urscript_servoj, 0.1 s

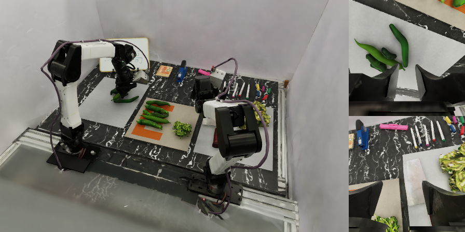R joints 28 73 36 11 28 21, 360 -195 142, 93 -5 -37, -11 -98 -14, 88. L joints -13 107 82 -61 8 56, 340 230 76, 7 -16 -99, -94 -35 -2, 34. Camera -427 -285 829, 66 21 -72, 30 -95 -1
servoj([0.4801, 1.2746, 0.6350, 0.1886, 0.4850, 0.3751]) # right
rq_move(0) # right
servoj([-0.2320, 1.8613, 1.4348, -1.0574, 0.1311, 0.9774]) # left
rq_move(156) # left

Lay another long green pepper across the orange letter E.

servoj([-0.1979, 1.8970, 1.4120, -1.0016, 0.1751, 1.0272]) # left
rq_move(155) # left
